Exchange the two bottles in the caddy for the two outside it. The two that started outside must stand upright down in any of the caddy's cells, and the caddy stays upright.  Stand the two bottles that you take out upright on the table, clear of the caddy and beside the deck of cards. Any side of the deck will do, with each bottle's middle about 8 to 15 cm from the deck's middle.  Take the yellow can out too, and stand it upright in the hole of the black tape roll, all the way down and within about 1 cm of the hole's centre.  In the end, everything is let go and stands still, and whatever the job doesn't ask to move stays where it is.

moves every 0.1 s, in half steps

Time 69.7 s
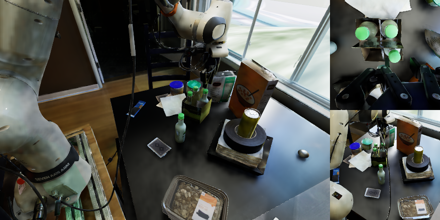C541 R548614424500600502566499575042e466499350

R498514494494502500500
R499514496
R499510498
R499504498
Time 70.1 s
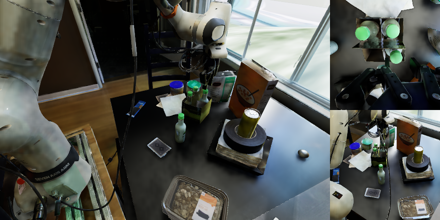C541 R548616423500600500566501575042e467500351

hold
hold
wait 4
R497520497
R494542496
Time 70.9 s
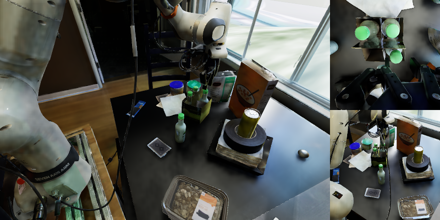C541 R548616423499600499566501575042e467500351

R494556496
R497564499
R501554502
R504542505504500494500
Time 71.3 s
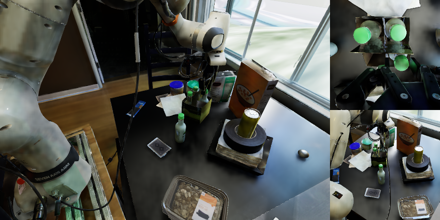C541 R547624422497600498566503575042e469503353

R504524505504500494491
R502512506504500494491
R502506506504500494493
R502504506
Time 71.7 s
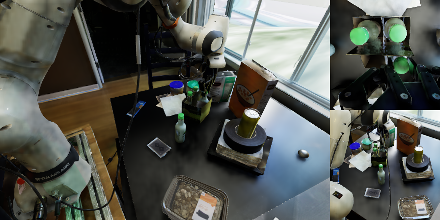C541 R547626423498600498566503575033e469504353

R501504504
R501504502
R498504501
R497502499
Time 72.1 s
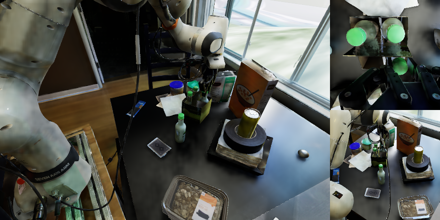C541 R548627423500600500566500575033e469504353

R497498497
R497496497
R497494497500500500467
R497492497498500501467
